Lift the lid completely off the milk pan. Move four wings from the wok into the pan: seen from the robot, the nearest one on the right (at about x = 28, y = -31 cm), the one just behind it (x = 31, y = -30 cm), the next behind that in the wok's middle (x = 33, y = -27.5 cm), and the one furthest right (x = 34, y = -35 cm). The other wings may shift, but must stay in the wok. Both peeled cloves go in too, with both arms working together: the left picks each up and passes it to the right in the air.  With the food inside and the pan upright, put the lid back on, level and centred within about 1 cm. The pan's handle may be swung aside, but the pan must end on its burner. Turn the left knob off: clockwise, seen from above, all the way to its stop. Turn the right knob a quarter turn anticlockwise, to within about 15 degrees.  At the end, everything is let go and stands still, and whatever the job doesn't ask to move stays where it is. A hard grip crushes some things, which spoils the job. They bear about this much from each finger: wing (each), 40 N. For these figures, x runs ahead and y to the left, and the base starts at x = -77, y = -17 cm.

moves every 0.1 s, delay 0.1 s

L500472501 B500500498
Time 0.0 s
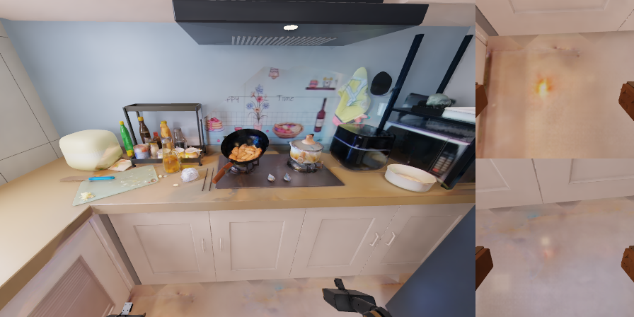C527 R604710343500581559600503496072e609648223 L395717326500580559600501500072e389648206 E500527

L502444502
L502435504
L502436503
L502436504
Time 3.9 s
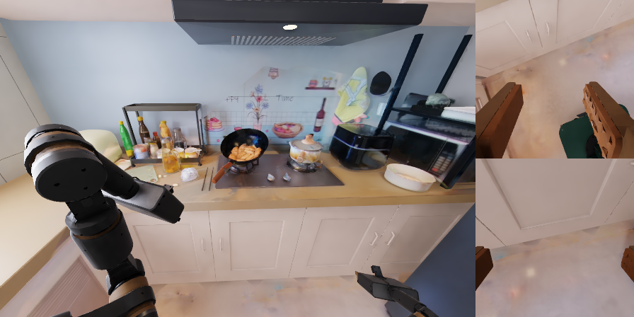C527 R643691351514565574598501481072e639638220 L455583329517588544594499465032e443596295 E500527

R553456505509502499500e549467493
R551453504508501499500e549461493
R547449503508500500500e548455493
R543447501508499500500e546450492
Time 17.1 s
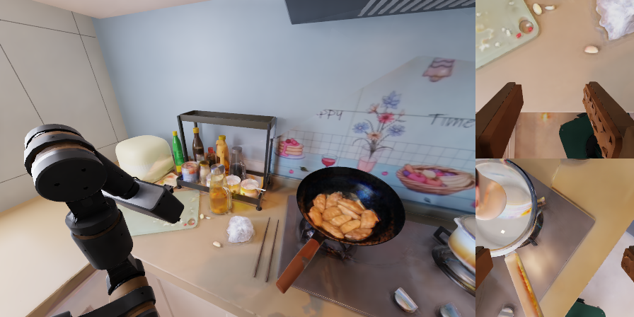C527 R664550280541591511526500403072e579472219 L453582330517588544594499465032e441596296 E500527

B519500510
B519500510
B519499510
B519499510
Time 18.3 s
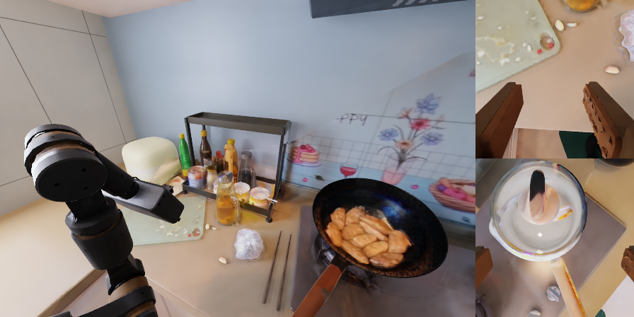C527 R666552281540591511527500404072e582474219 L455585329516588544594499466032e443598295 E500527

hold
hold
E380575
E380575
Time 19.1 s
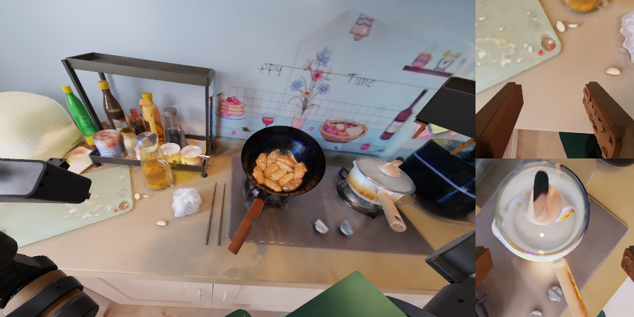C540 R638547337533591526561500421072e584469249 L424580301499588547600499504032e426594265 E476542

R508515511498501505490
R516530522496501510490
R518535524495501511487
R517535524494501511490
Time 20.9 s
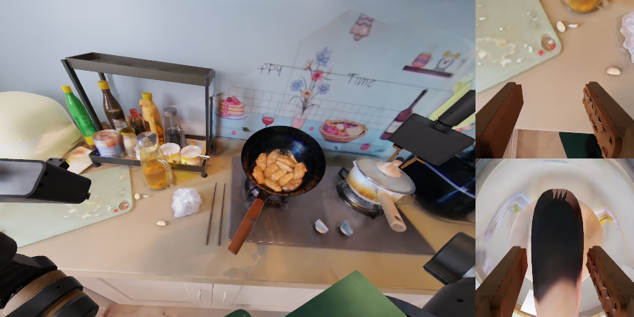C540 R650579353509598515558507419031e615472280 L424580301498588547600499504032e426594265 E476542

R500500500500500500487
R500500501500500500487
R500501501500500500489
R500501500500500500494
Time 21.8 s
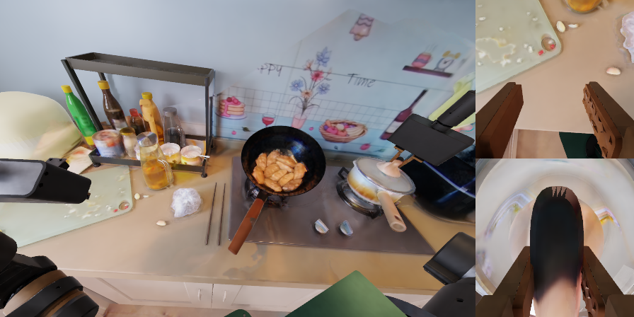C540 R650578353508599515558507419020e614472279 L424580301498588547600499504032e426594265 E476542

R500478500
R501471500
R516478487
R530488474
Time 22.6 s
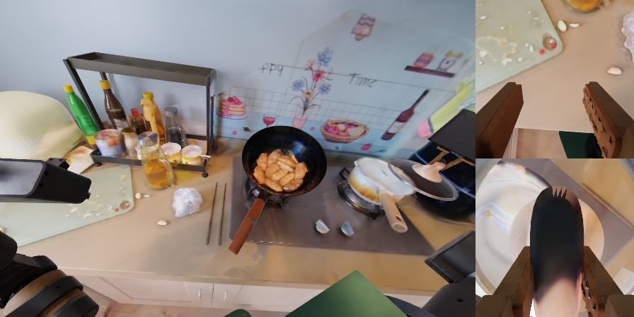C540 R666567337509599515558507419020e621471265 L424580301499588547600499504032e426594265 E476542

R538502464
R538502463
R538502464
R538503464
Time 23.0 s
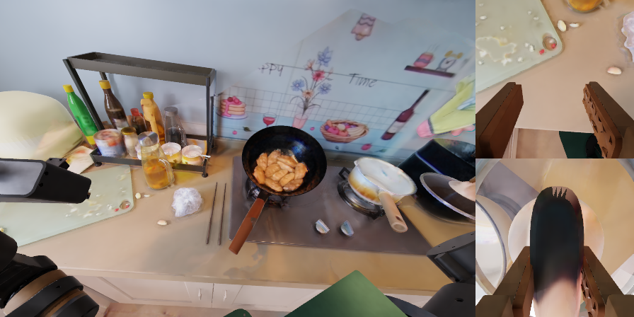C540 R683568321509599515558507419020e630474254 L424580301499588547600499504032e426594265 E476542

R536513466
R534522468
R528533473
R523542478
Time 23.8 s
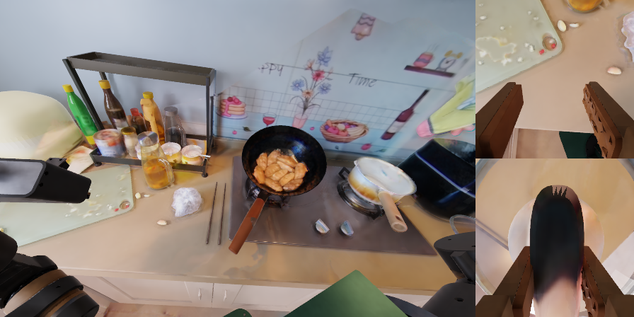C540 R708595297509598515558507419020e650487241 L424580301498588547600499504032e426594265 E476542

R506538492
R500534498
R499523500
R499515499
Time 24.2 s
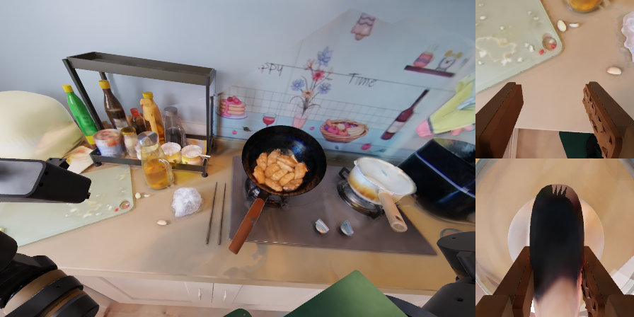C540 R711610294508599515558507419020e658494241 L424580301498588547600499504032e426594265 E476542

R500510499
R500508500
R500504500
hold
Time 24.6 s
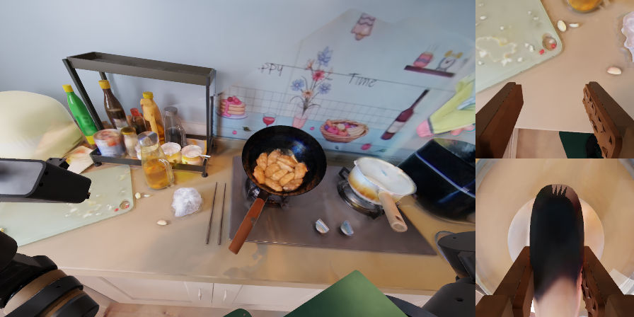C540 R711614294508599515558508419020e660496241 L424580301498588547600499504032e426594265 E476542

hold
hold
R500499500500500500514
R500499500500500500512
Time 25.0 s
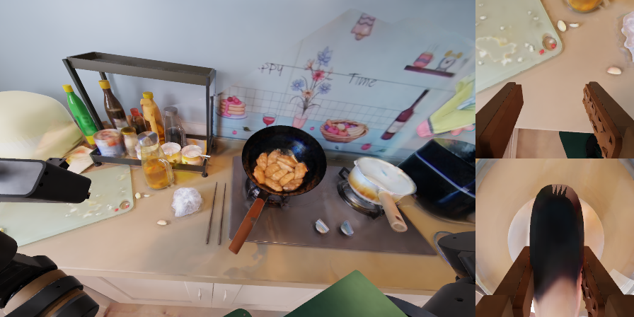C540 R711614294508599515558508419023e660496241 L424580301498588547600499504032e426594265 E476542

R500497500500500500514
R500496500499500500507
R497479503
R493462505
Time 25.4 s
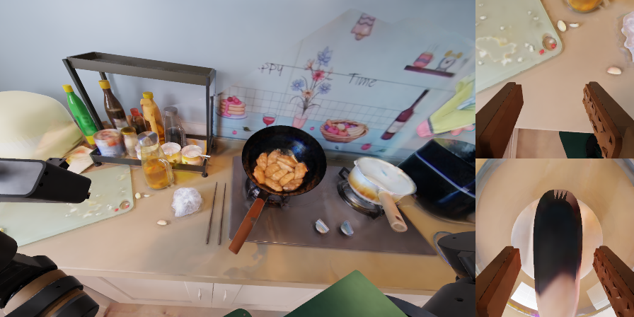C540 R710610295508599514558507419040e657493241 L424580301498588547600499504032e426594265 E476542

R487458509
R481459513
R467462519
R456466525
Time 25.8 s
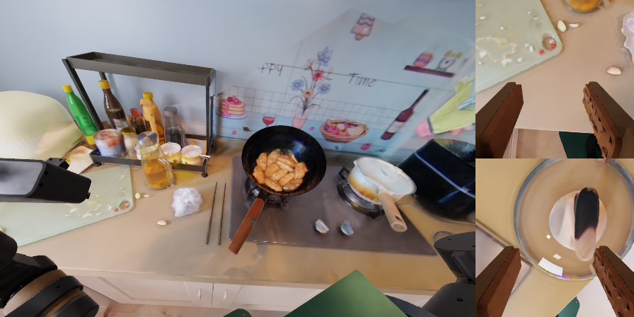C540 R701592301508599515558507419040e646484243 L424580301499588547600499504032e426594265 E476542

R452468526
R452468526
R450472526
R448475526
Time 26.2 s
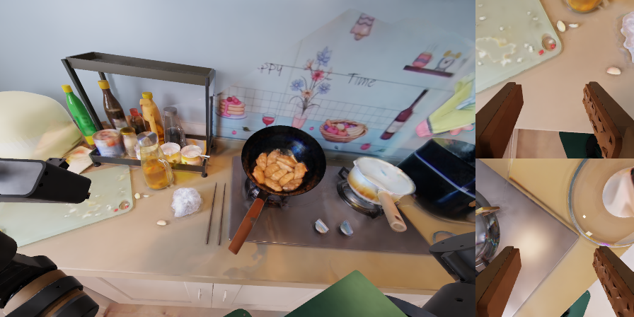C540 R679579313508599515558507419040e629475248 L424580301498588547600499504032e426594265 E476542

R445481523498499498500
R443487522495499497500
R441493520493499497500
R440498518493499496500
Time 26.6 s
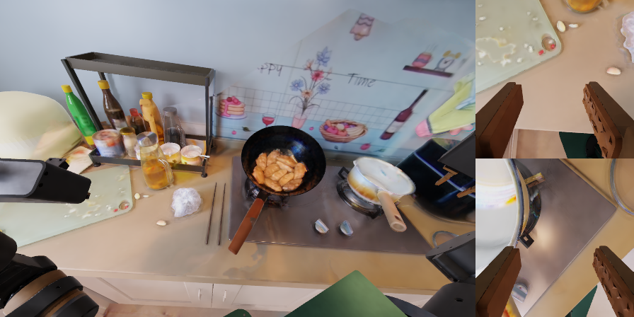C540 R657573322510599510558502419040e613469254 L424580301498588547600499504032e426594265 E476542

R439500517493499496500
R439501517493499496500
R440501517493499496505
R440501517493498496505
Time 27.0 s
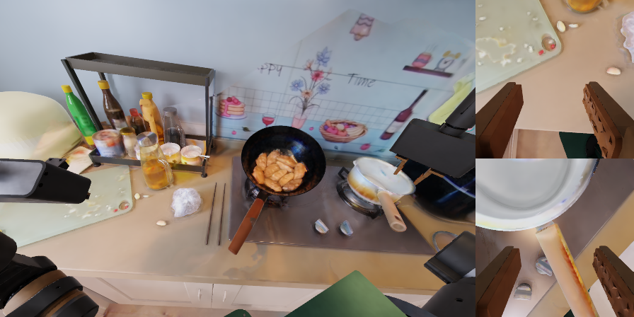C540 R630573330515599500558491419041e592468266 L424580301498588547600499504032e426594265 E476542

R439501517493498496500
R439501517493499496500
R440502517493499496500
R440502518493499496500
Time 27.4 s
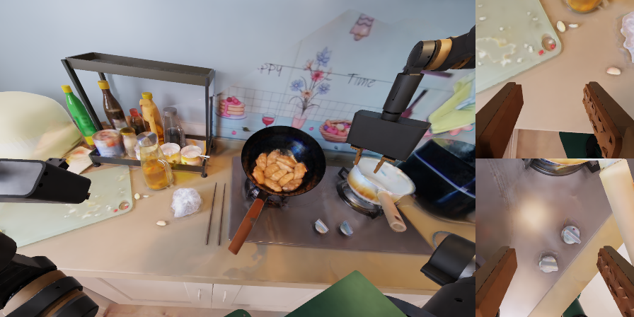C540 R604573338520597490558479421044e572473276 L424580301498588547600499504032e426594265 E476542

R439502518493499496500
R439502518493499496500
R447514515492498494505
R454525512491498493505
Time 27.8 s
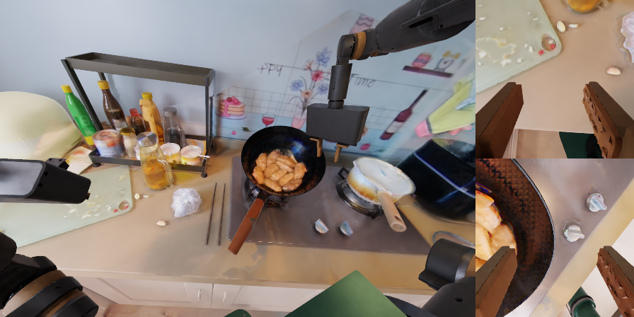C540 R575575347528594478557466425048e555485289 L424580301498588547600499504032e426594265 E476542

R469535506491498492500
R483542503491497490500
R488544500491498490500
R490545499491498491500
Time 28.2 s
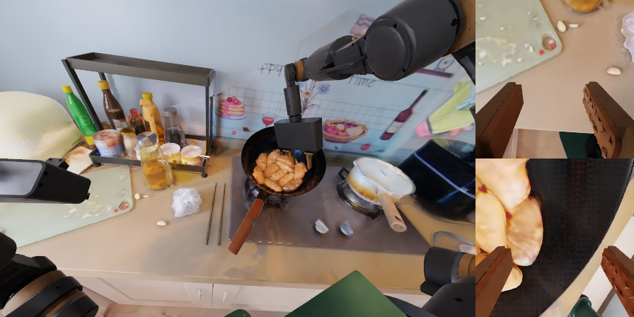C540 R565590349538587468554451432049e545497300 L424580301498588547600499504032e426594265 E476542

R495525499495499495500
R499506499
hold
hold
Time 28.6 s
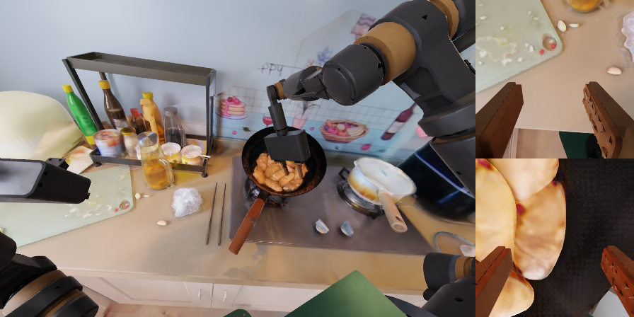C540 R563599348544582463551443436049e541506306 L424580301498588547600499504032e426594265 E476542

hold
R506508497
R512516495500501499500
R510515494
R506512494
R504508495
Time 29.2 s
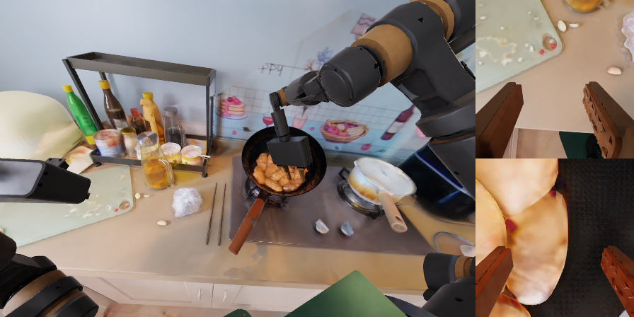C540 R567604346545582463550443435049e541506306 L424580301498588547600499504032e426594265 E476542

R504507496
R504503496498500499500
R505498494496500497500
R505495494496500495500
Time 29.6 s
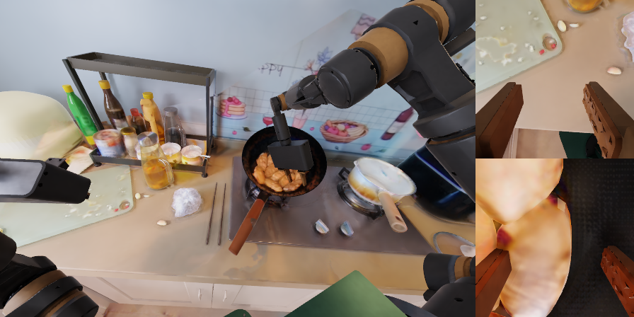C540 R568606345546580462549442436049e540507306 L424580301498588547600499504032e426594265 E476542

R506494494495501494500
R505496495496501495500
R504498497497500497500
R502501500500499499500
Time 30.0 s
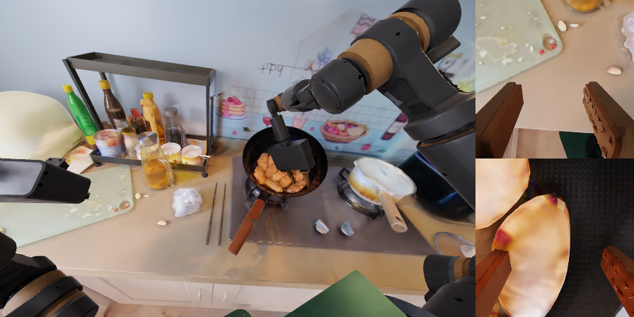C540 R571604343551574456544433440049e539510307 L424580301498588547600499504032e426594265 E476542

R501504502502499501500
R499504503504499503500
R497505505505499504500
R497505505505499503500
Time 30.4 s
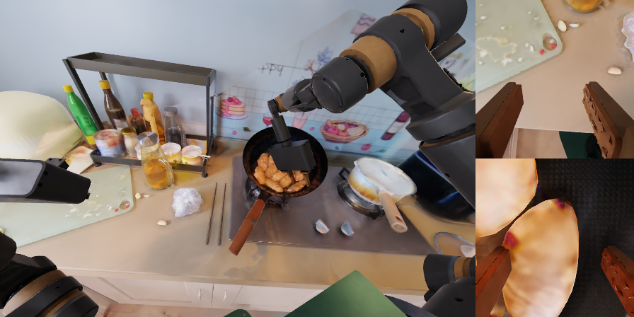C540 R571605344550577460547437438049e539509307 L424580301498588547600499504032e426594265 E476542

R497504505505499503500
R497503504503499503500
R498502504502499502500
R500502502
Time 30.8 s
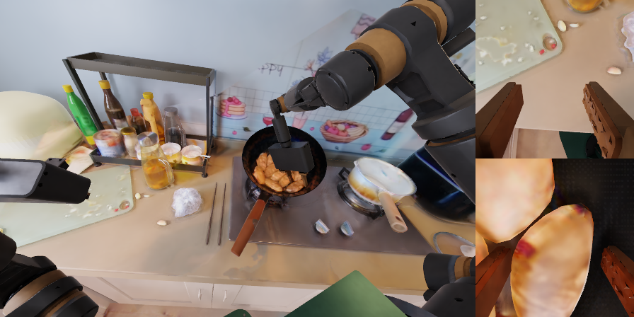C540 R570607346548581466550443435049e539507305 L424580301498588547600499504032e426594265 E476542

R501502499
R500502500504500504495
R500503501508499508495
R499502500506499505490
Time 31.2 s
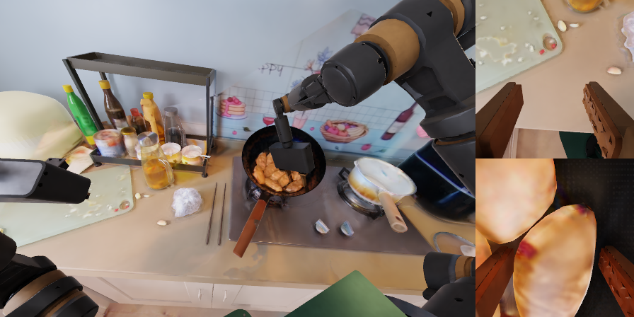C540 R570608347544585471553449432045e540505303 L424580301498588547600499504032e426594265 E476542

R499501500502500502492
R499501500500500501490
R500500500500500500490
R500500500500500500490
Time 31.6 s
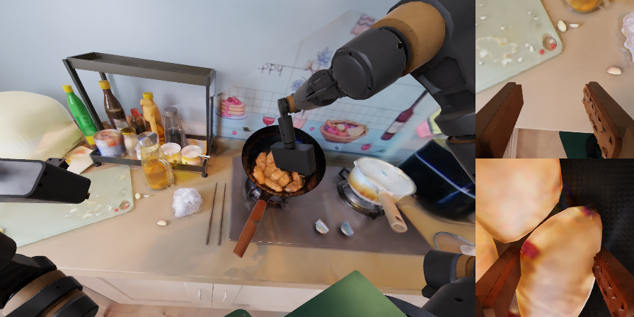C540 R569608347541587474555454431037e541502301 L424580301498588547600499504032e426594265 E476542

R500500499500500500495
R500500500500500500495
R500500500500500500495
R500500500500500500505
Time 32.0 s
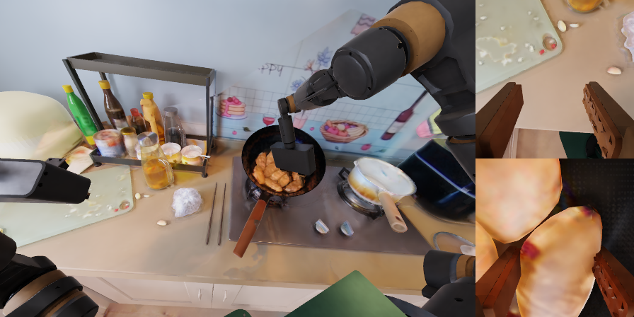C540 R569608347541588474555454431037e541502301 L424580301498588547600499504032e426594265 E476542

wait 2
R499497500
R498494501
R495488504
R492483506
R498467503502500501500
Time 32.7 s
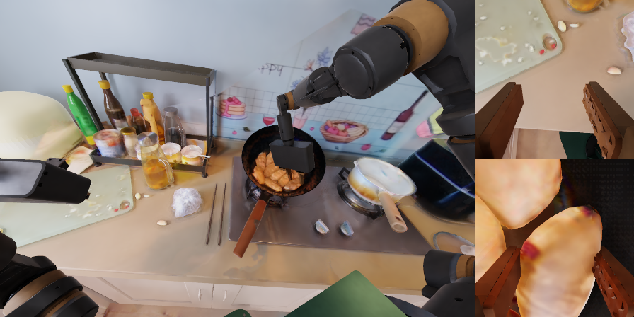C540 R567605348541587473556453431037e541501300 L424580301498588547600499504032e426594265 E476542

R506454500503501503500
R510450501504502504500
R513451500504502503500
R528459501504501503500
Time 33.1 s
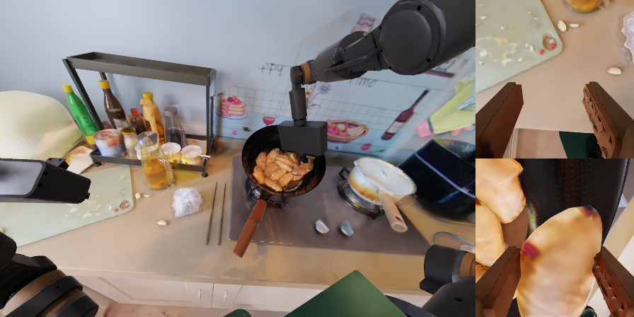C540 R570586348537590477556458428037e547492293 L424580301498588547600499504032e426594265 E476542

R542467504504501503500
R553483504503502503500
R560497505502502502500
R562502504501502502500
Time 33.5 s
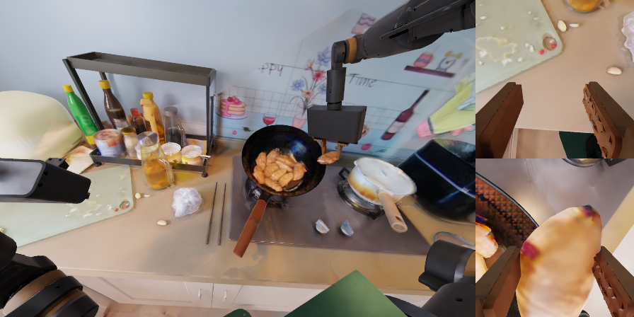C540 R589575350533592481556464426037e558483290 L424580301498588547600499504032e426594265 E476542

R562503505501501502500
R562503505502501502500
R562503504502502502500
R562503504502502502500
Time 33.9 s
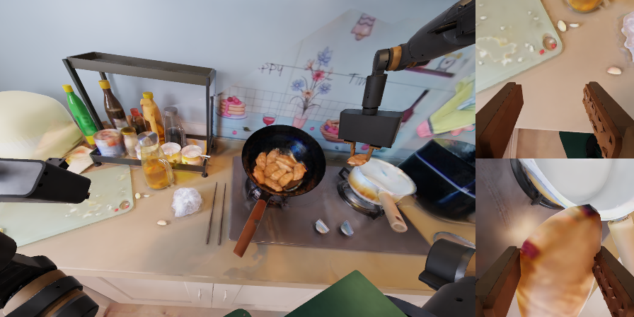C540 R617576352531594483556467424037e573479296 L424580301498588547600499504032e426594265 E476542

R563504505502501502500
R556515502501501502500
R549525499501502502500
R533534496
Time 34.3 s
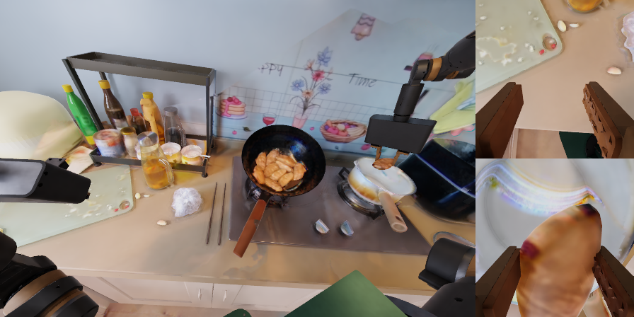C540 R643581354528595486556471422037e590479301 L424580301498588547600499504032e426594265 E476542

R520541493
R514543492
R512543492
R509533493
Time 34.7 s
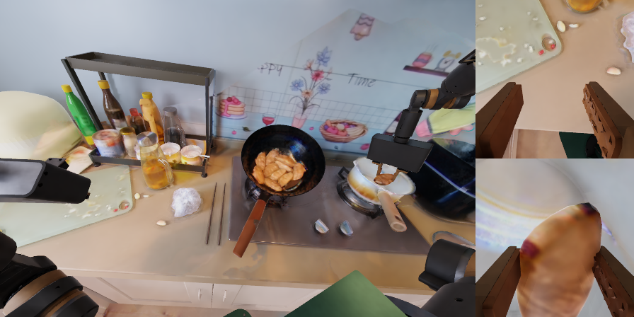C540 R653598351528595486555472422037e599483308 L424580301498588547600499504032e426594265 E476542

R506524495
R503513497
R501503498
hold
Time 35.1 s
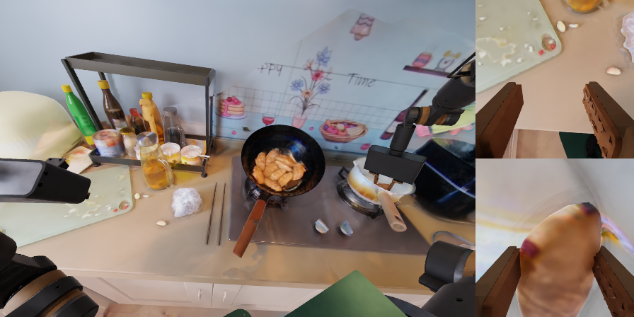C540 R655607349528595485555471422037e603486312 L424580301498588547600499504032e426594265 E476542

hold
hold
R500499500500500500514
R500499501500500500512
R499496501500500500505
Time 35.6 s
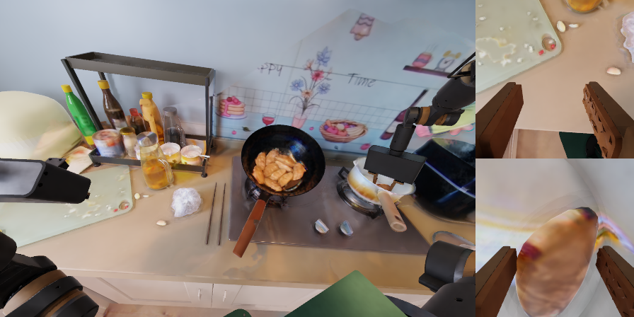C540 R655607349528595485555471422046e602486312 L424580301498588547600499504032e426594265 E476542

R498493501
R492472505
R486452508
R481447510
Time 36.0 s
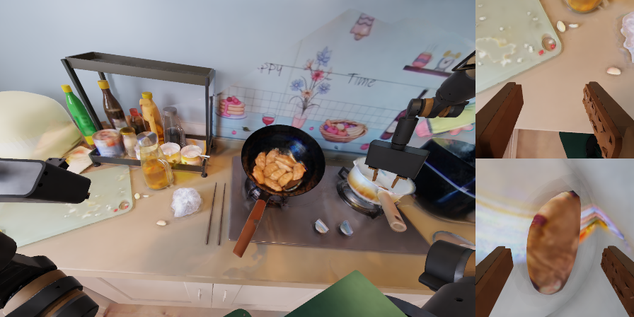C540 R651595351527595484556471422049e598483308 L424580301498588547600499504032e426594265 E476542

R477449509
R460464506501499500500
R444478503502499501500
R438487500501500502500
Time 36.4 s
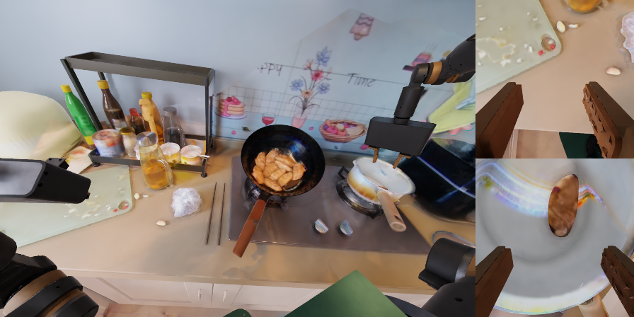C540 R638580353527595485556472422049e589479300 L424580301498588547600499504032e426594265 E476542

R436492500501500502500
R436494499
R436495499501499501500
R436496499501499502500
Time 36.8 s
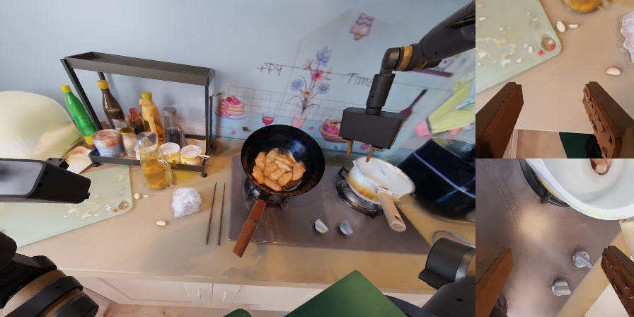C540 R609577353524596487556475421049e574478293 L424580301498588547600499504032e426594265 E476542

R436495498
R436496499501500501495
R436498499502499502495
R445511499500499499500
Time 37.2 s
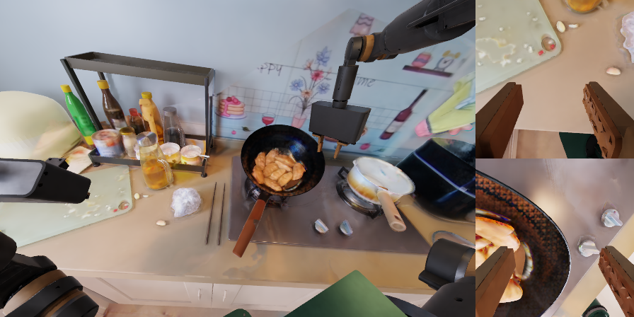C540 R581575353521597488557478421046e560481289 L424580301498588547600499504032e426594265 E476542

R454524501498499497500
R470535502497499495500
R483541502497499493500
R487544501496499493500
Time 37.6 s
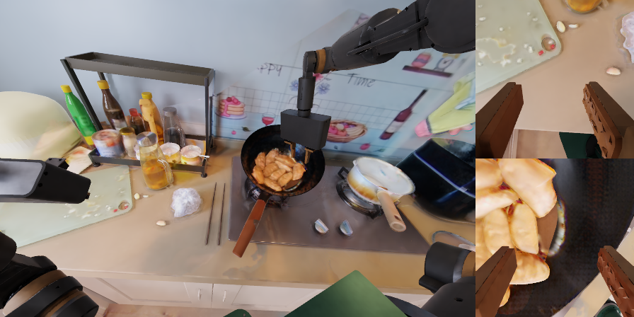C540 R564587354526595486556473422045e549489292 L424580301498588547600499504032e426594265 E476542

R489544502496499494500
R494525501498500496500
R499506499
hold
